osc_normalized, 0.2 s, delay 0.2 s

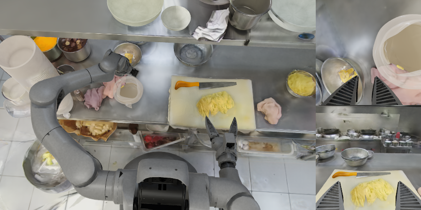R 343 -261 212, 94 0 -35, 0 -100 1, 119. L 641 229 104, 40 3 -91, -84 41 -36, 33. Camera -47 6 1294, 38 2 -93, 6 -100 0

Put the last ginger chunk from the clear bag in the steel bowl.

[0.000, 0.000, 0.000, 0.000, 0.000, 0.000, -0.98, -0.158, 0.023, -0.147, 0.072, 0.313, -0.126, 0.41]
